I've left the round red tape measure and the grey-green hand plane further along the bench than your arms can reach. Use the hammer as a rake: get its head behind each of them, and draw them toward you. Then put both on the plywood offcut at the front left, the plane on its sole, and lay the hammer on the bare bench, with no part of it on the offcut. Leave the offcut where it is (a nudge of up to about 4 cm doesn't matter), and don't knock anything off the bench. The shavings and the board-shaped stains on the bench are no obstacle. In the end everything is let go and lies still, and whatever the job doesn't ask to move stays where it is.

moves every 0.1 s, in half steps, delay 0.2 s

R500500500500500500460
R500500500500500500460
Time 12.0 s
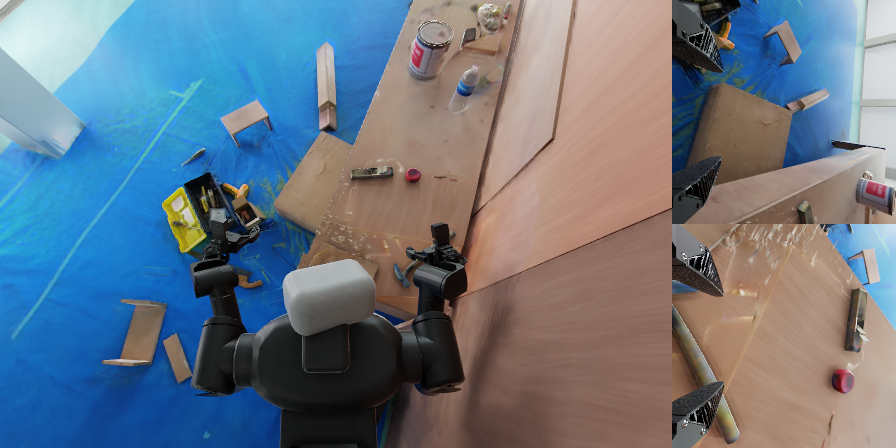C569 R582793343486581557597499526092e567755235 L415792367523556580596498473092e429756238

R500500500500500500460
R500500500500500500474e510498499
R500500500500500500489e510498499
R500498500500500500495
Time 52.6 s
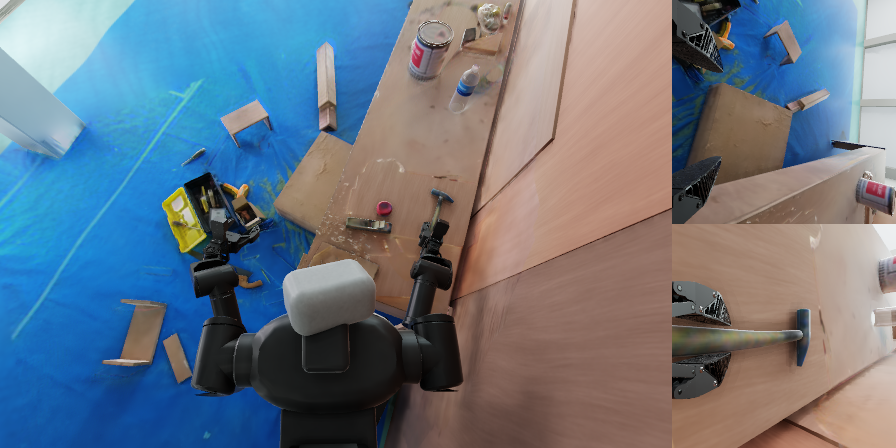C569 R607824374532561573592500460029e559756250 L415792367523556580596498473092e429756238

R499506496
hold
hold
hold
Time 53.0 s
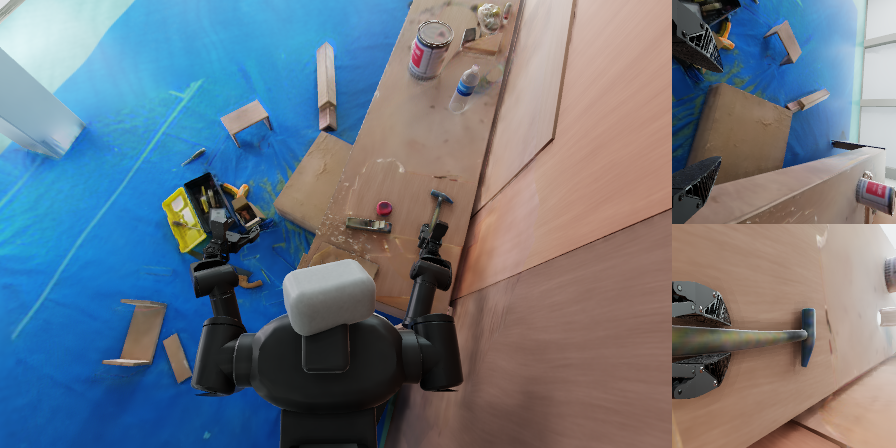C569 R606826373532562572592500460029e559756250 L415792367523556580596498473092e429756238

R499500498502500499522
R499500498502500499522
R500500500500500500520
R501500502500500500508
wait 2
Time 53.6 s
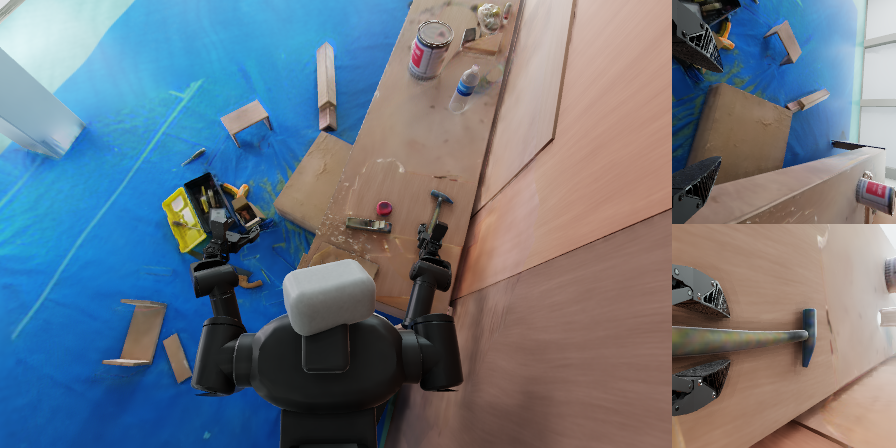C569 R606826373531562572592500460049e559756250 L415792367523556580596498473092e429756238

hold
hold
R495478504500500500540
R487458506500500500540
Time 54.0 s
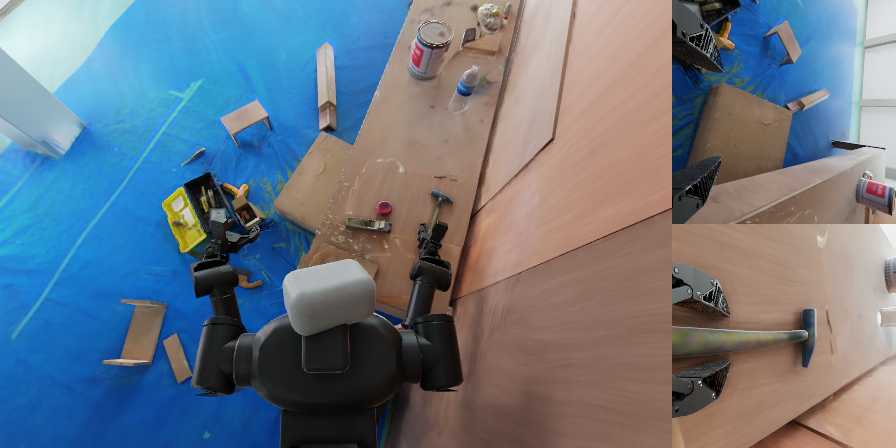C569 R606826373532562572592500460050e559756250 L415792367523556580596498473092e429756238

R479430513504500499534
R472418511502500499516e522500482
R476430510502500499505e529498486
R485444511
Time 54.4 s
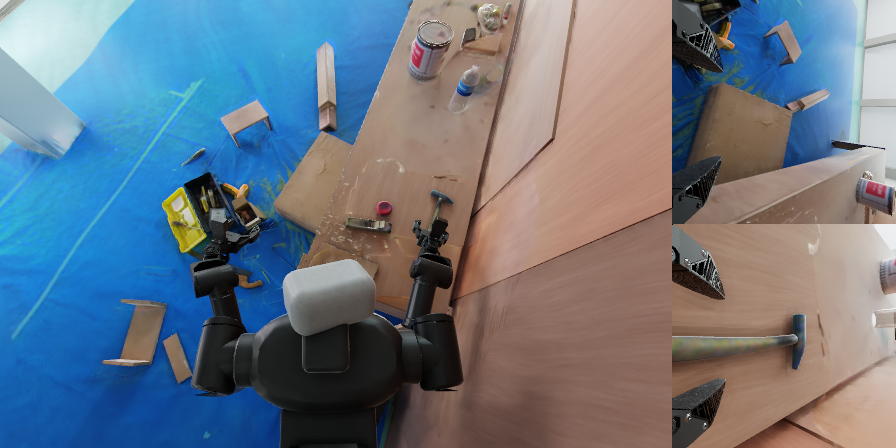C569 R603818373532562571591500459090e559756248 L415792367523556580596498473092e429756238

R489474504
R495486504
R496496501
hold
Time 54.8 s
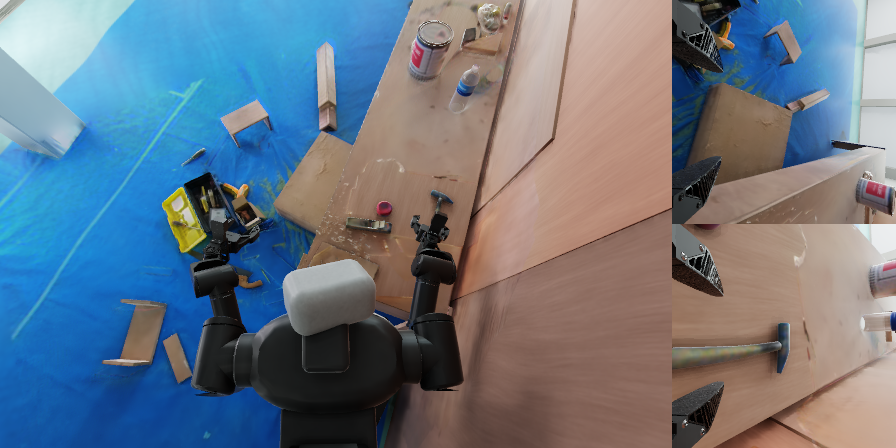C569 R601809375532562572591500459093e562756247 L415792367523556580596498473092e429756238

hold
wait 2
R481506512499496503500e504500511
R431520541491490511500e510496543
R374528572481480521500e519488586
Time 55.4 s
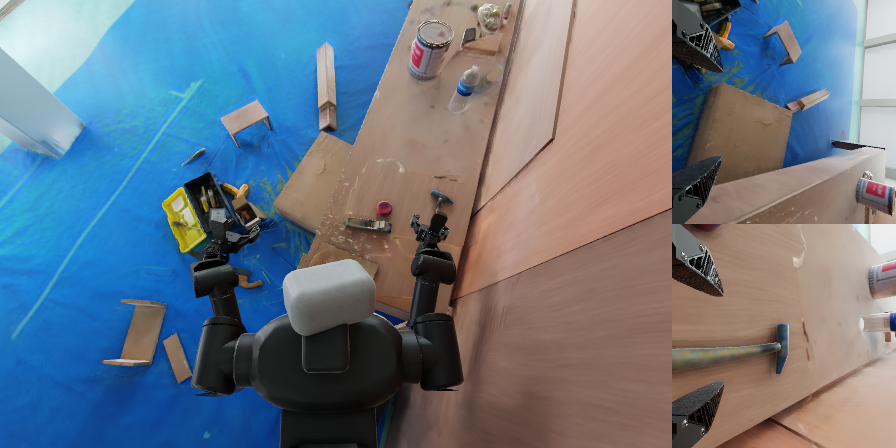C569 R599810375531562572592501460093e563756250 L415792367523556580596498473092e429756238

R332520590476468523500e524476620
R330510578467462515500e530460638
R355498551462462506500e532442643
R402480529463464497500e530430633
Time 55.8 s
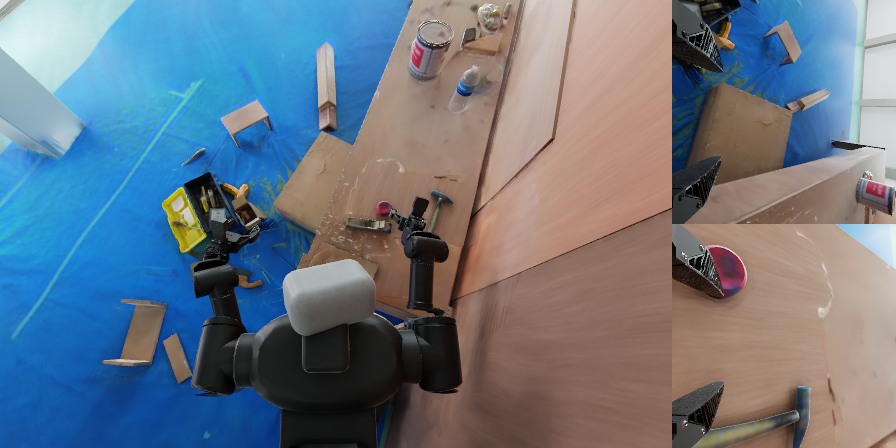C569 R573817386511576564596508474093e566752264 L415792367523556580596498473092e429756238

R451472510465470490500e528428613
R490470501473478488500e523434585
R507474502484486490500e514456550
R509488503494496496500e507480521
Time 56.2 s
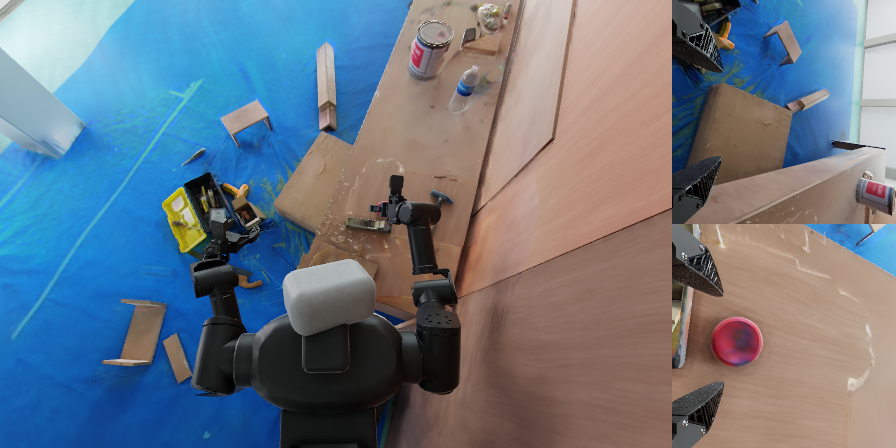C569 R554814389499592540600502498093e572740288 L415792367523556580596498473092e429756238

R503496503
R504500501
R504500501
R503498503
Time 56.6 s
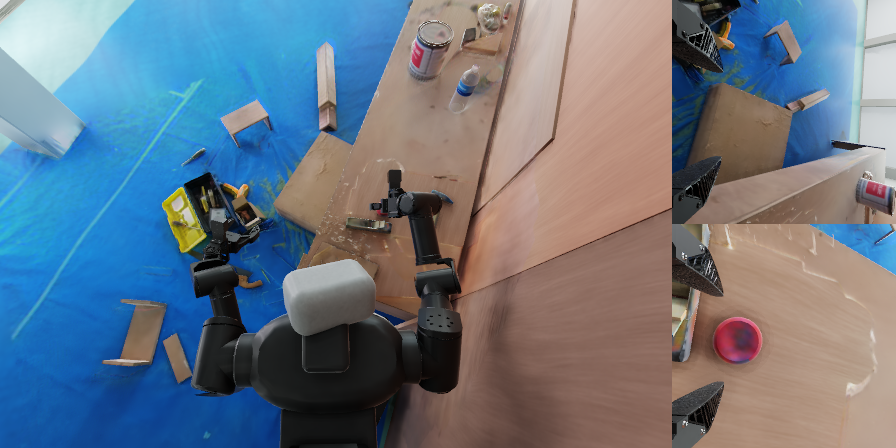C569 R554812389500593538600500500093e573736293 L415792367523556580596498473092e429756238

R503498501
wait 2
R500518506e496498506
R497560518500502500500e482492516
R498592520e468486525
R499578509497496499500e471488522
R501534502e487492511
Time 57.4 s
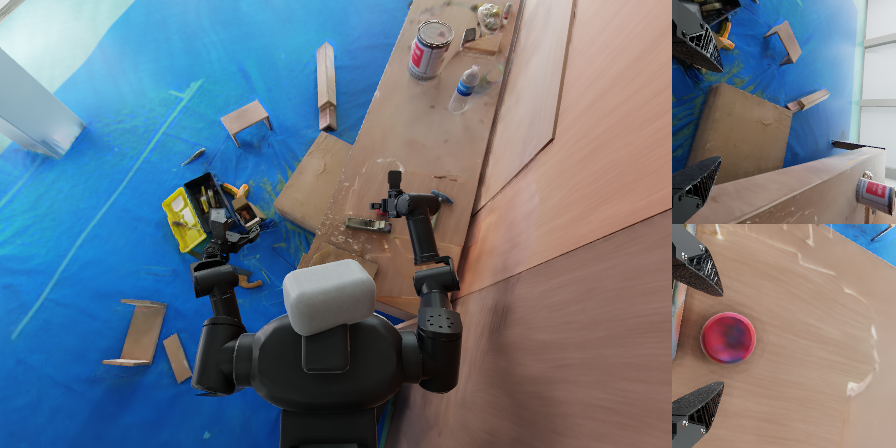C569 R555820392500592539600501498093e571735295 L415792367523556580596498473092e429756238

R501506502
R497498503
hold
hold
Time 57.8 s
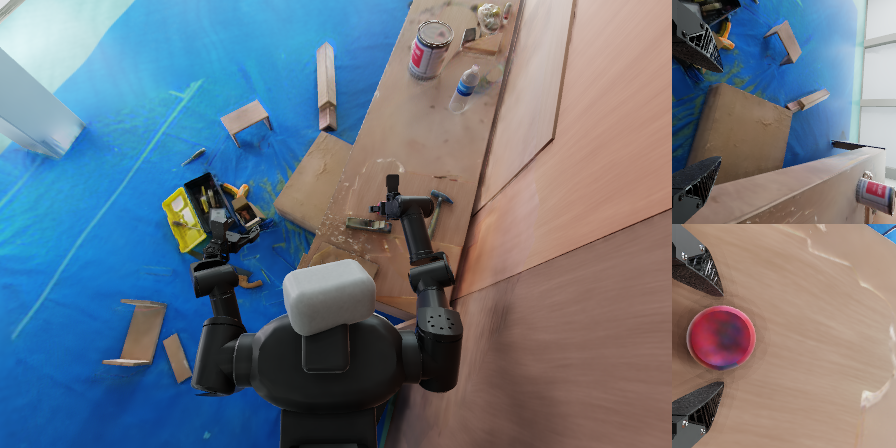C569 R555827393500593538600500500093e568734297 L415792367523556580596498473092e429756238

R498500501500500500460
R498500501500500500460
R498500501500500500460
R500500500500500500460
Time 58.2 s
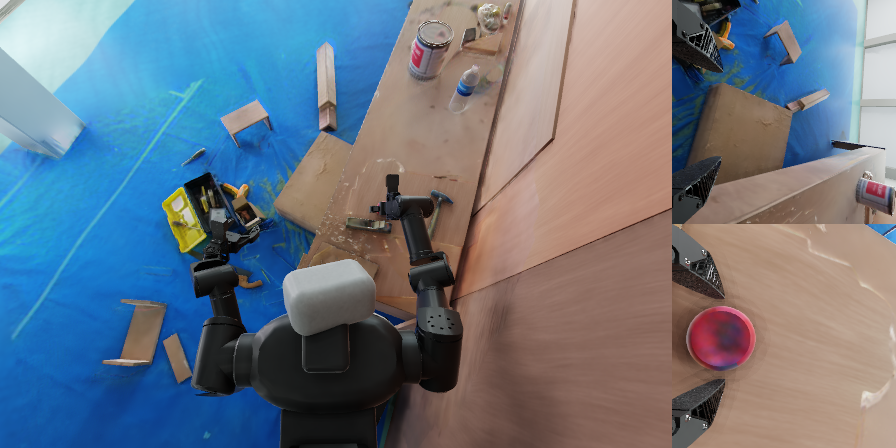C569 R555827393500593538600500500079e568734297 L415792367523556580596498473092e429756238

R500500500500500500460
R500500500500500500460
R500500500500500500460
R500478500
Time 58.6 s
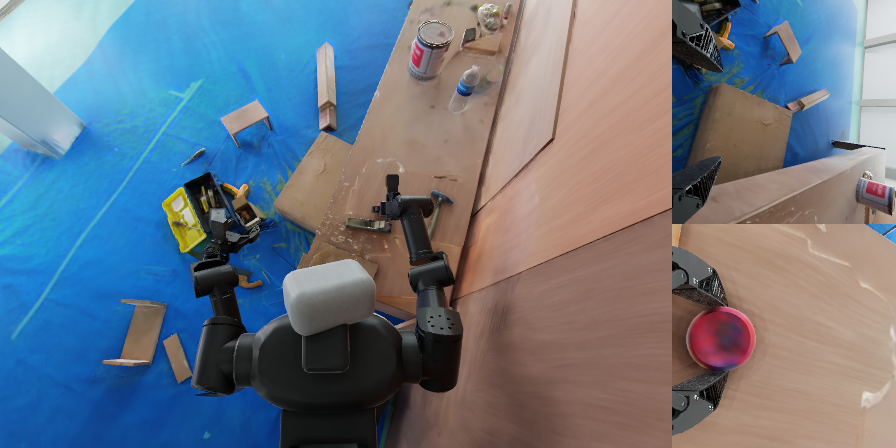C569 R555827393500593538600500500067e568734297 L415792367523556580596498473092e429756238

R500458500
R502432506
R503422503
R502432506
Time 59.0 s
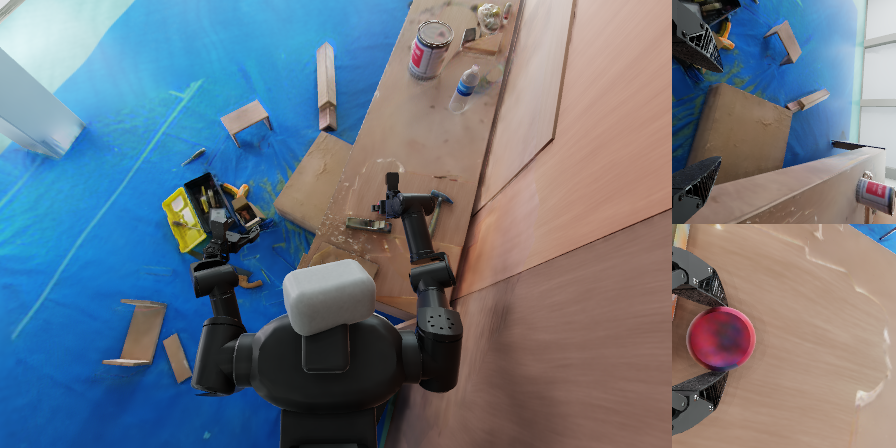C569 R555820392500593537600500500067e569734297 L415792367523556580596498473092e429756238

R502450506e520490504
R501474502e518492503
R508490506
R503498503
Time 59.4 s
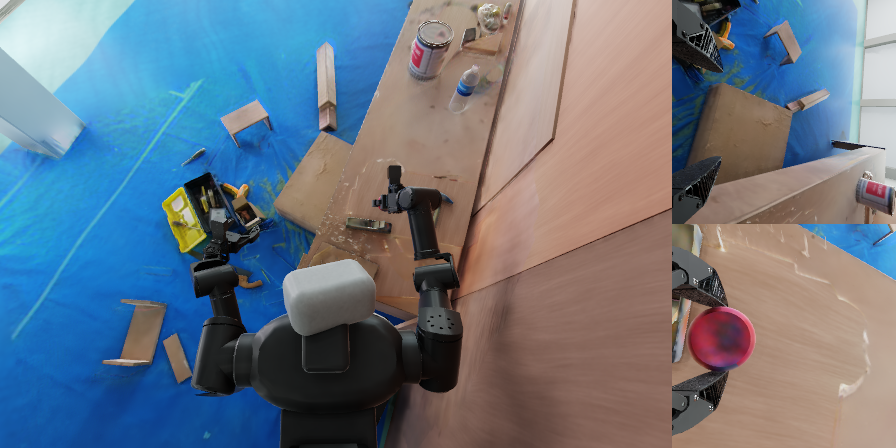C569 R554810392500593537600501500067e571734296 L415792367523556580596498473092e429756238

hold
hold
R494494502502498499490e500500500
R473486507506490498490e500500500
R441478506507478496490e500500500
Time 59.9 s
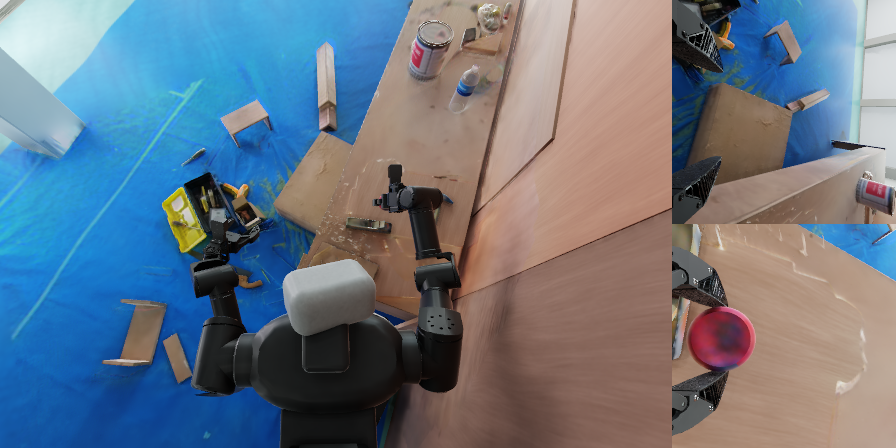C569 R555809393500593538600500500067e572733297 L415792367523556580596498473092e429756238

R409474498509466495490e500500500
R382470488511456494490e502500499
R362476465511448494490e503502497
R346488434509442495490e504504494
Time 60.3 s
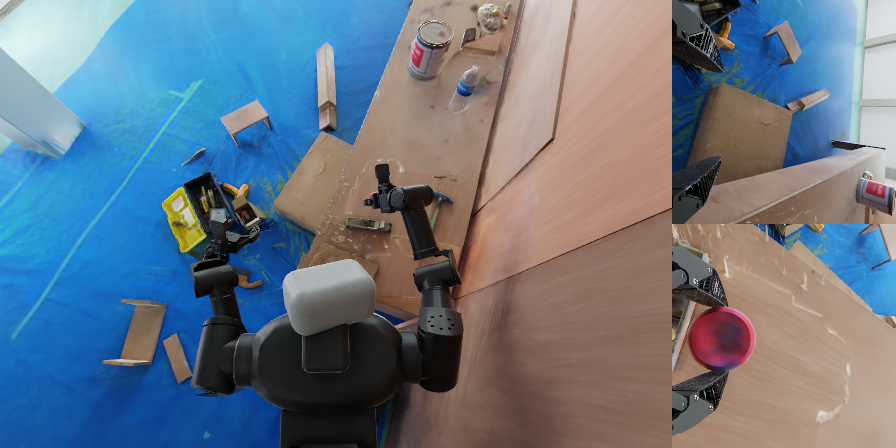C569 R541805393495591542598497517067e572733297 L415792367523556580596498473092e429756238

R340504402504438494490e504504494
R347518371499436496490e505502496
R364528346495438497490e507502496
R389534332491442497490e508504493
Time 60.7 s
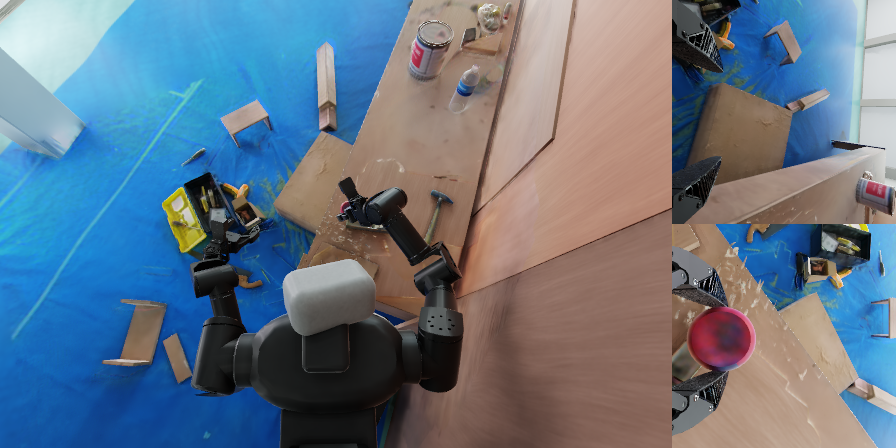C569 R510804378480589541583493555067e573734296 L415792367523556580596498473092e429756238

R414538330488448495490e504504494
R438532348489456497490e505502496
R463526378491468499490e507502496
R482514426494482500490e505500496
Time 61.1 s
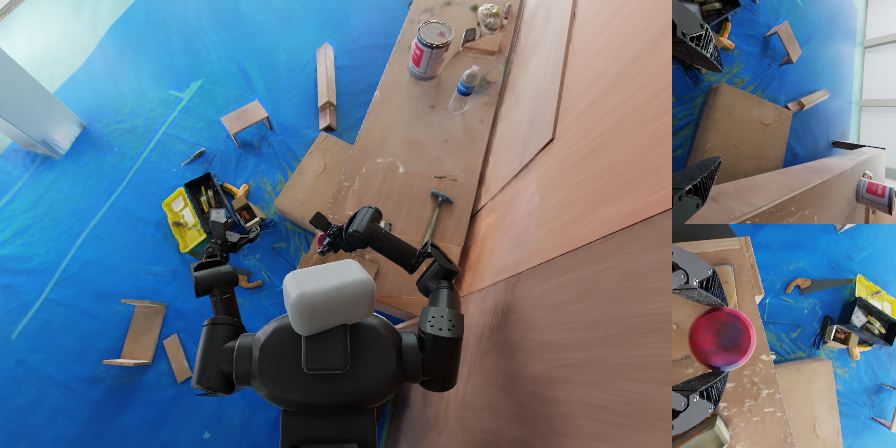C569 R488811342468592523553498585067e574734295 L415792367523556580596498473092e429756238

R495506470497492499490e500500500
R499500496
hold
hold
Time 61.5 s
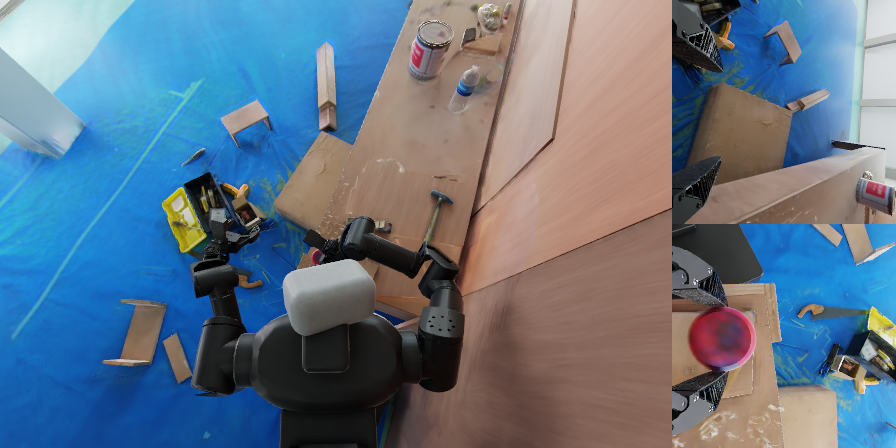C569 R485813332467593517546500589067e575734294 L415792367523556580596498473092e429756238

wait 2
R502520499e501502497
R508560499e505506490
R515572495e507508489
R515548489e504506492
R504514492
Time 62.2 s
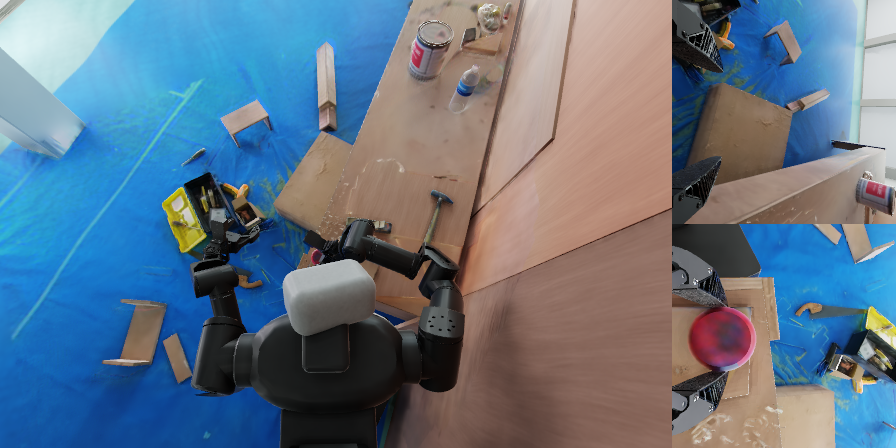C569 R485819334466592518546499589067e575735294 L415792367523556580596498473092e429756238

hold
hold
hold
R499500498500500500526
R499500498500500500526
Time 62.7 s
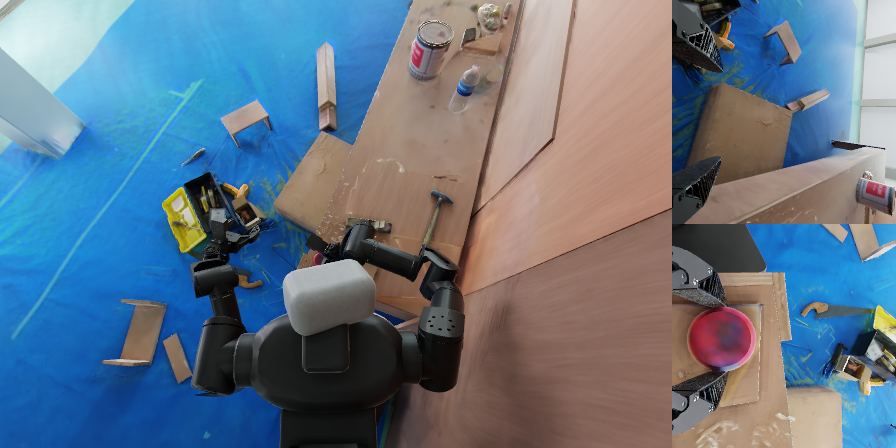C569 R487823332467593518546500589067e575735293 L415792367523556580596498473092e429756238

R499500498500500500524
R500500500500500500512
R500500500
hold
